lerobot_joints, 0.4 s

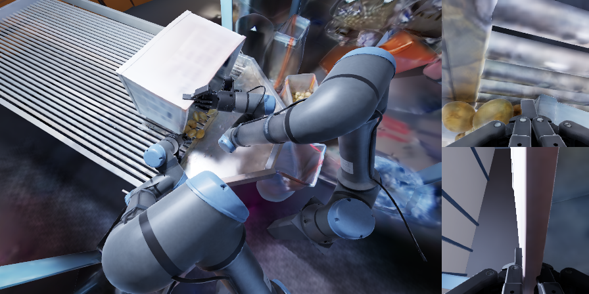R joints -80 -125 -110 64 128 93, 642 -107 321, 66 74 12, 11 6 -99, 8. L joints -94 -133 -102 -1 57 -142, 705 -76 20, 43 -57 -70, 79 61 -1, 0. Camera 227 93 800, 34 -30 -89, -66 -75 0
{"right_j1.pos": -80.3, "right_j2.pos": -125.0, "right_j3.pos": -110.1, "right_j4.pos": 64.4, "right_j5.pos": 128.2, "right_j6.pos": 92.6, "right_grip.pos": 9, "left_j1.pos": -93.7, "left_j2.pos": -133.3, "left_j3.pos": -101.7, "left_j4.pos": -1.4, "left_j5.pos": 57.1, "left_j6.pos": -142.3, "left_grip.pos": 0}

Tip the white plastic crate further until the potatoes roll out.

{"right_j1.pos": -80.4, "right_j2.pos": -125.9, "right_j3.pos": -109.0, "right_j4.pos": 65.4, "right_j5.pos": 128.9, "right_j6.pos": 92.7, "right_grip.pos": 0, "left_j1.pos": -93.7, "left_j2.pos": -133.3, "left_j3.pos": -101.8, "left_j4.pos": -1.4, "left_j5.pos": 57.1, "left_j6.pos": -142.3, "left_grip.pos": 0}
